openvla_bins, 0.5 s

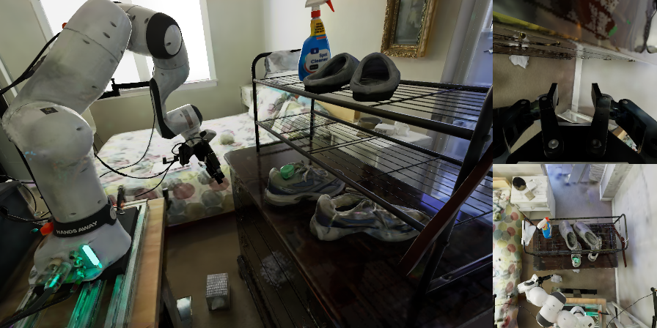R -105 60 974, 54 79 -28, 22 -46 -86, 50. Camera 444, -9 -90 -44

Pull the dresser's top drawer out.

138 148 155 116 123 98 144
